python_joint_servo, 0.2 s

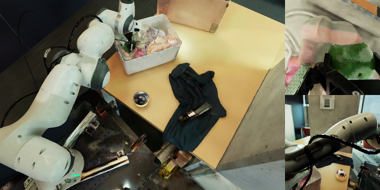R joints 28 76 6 -41 -3 113 23, 657 411 54, -9 2 -100, -13 99 3, 73. Camera 204 -289 1013, 29 34 -90, 76 -65 0
arm.servo_j([0.491, 1.323, 0.109, -0.722, -0.052, 1.971, 0.408])
arm.gripper.move(0.073)

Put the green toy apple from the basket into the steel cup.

arm.servo_j([0.475, 1.177, 0.114, -0.811, -0.047, 1.921, 0.403])
arm.gripper.move(0.033)
